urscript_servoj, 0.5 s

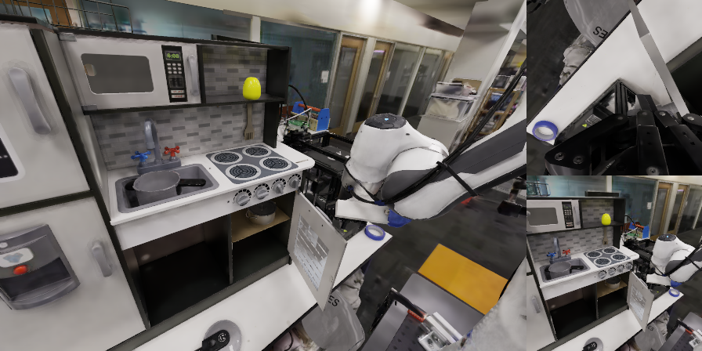R joints 7 -22 -14 -165 -31 150 69, 375 -58 429, 15 -19 -97, 77 63 -1, 1. Camera 154 464 859, 66 -58 -48, -64 -77 5
servoj([0.1173, -0.3864, -0.2507, -2.8829, -0.5486, 2.6107, 1.2055])
rq_move(253)

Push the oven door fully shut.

servoj([0.1042, -0.3333, -0.2493, -2.8837, -0.5765, 2.6665, 1.2339])
rq_move(255)
